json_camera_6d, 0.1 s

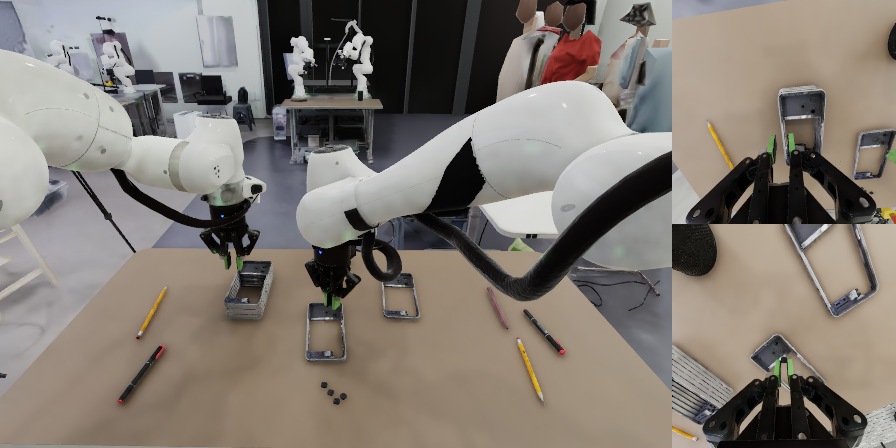R -7 170 834, 0 89 46, 81 27 -53, 9. L -244 93 902, -3 88 47, 100 3 0, 18. Camera 585, 0 -89 -46
{"right": {"position": [-0.007, 0.170, 0.834], "rotation": [0.591, -0.374, 0.715, 0.807, 0.269, -0.525], "gripper": 0.009}, "left": {"position": [-0.244, 0.093, 0.902], "rotation": [0.020, -0.469, 0.883, 0.999, 0.035, -0.005], "gripper": 0.018}}

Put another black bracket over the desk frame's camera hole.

{"right": {"position": [-0.010, 0.179, 0.860], "rotation": [0.590, -0.373, 0.716, 0.808, 0.269, -0.525], "gripper": 0.000}, "left": {"position": [-0.244, 0.093, 0.902], "rotation": [0.021, -0.469, 0.883, 0.999, 0.035, -0.005], "gripper": 0.018}}
